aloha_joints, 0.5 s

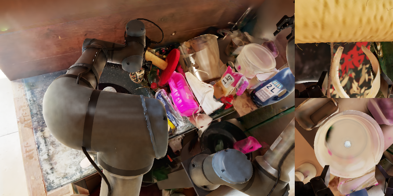R joints -137 -130 -42 -98 90 -13, 416 -949 280, 0 0 -100, -57 -82 0, 71. L joints -118 -134 -74 -54 80 13, 593 -227 32, 2 -22 -98, -68 -72 15, 73. Camera 101 120 794, 36 -36 -86, -42 -89 20
[-2.064, -2.344, -1.300, -0.936, 1.394, 0.220, 0.84, -2.397, -2.271, -0.727, -1.718, 1.576, -0.233, 0.80]

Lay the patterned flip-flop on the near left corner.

[-2.048, -2.269, -1.384, -0.924, 1.392, 0.234, 0.38, -2.397, -2.271, -0.727, -1.718, 1.576, -0.233, 0.79]
